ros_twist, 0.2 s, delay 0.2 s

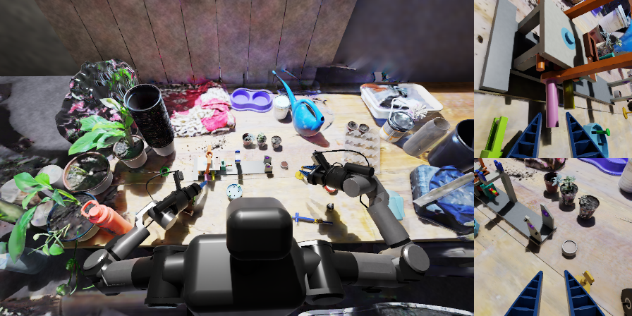R 423 -292 172, 57 51 -64, 66 -75 0, 23. L 423 169 47, 72 -52 -46, 0 -66 75, 25. Camera -89 27 1154, 51 -2 -86, -3 -100 1

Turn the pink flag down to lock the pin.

right_twist: {linear: {x: 0.000, y: 0.000, z: 0.000}, angular: {x: 0.00, y: 0.00, z: 0.00}}
right_gripper: {position: 0.024}
left_twist: {linear: {x: 0.017, y: -0.009, z: -0.007}, angular: {x: 0.00, y: 0.00, z: 0.00}}
left_gripper: {position: 0.026}
